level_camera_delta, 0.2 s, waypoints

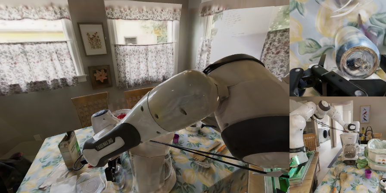R -177 563 416, 6 100 -1, 7 0 100, 88. Camera 663, -2 36 93, 100 7 0

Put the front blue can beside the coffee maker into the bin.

R496501505502500502499
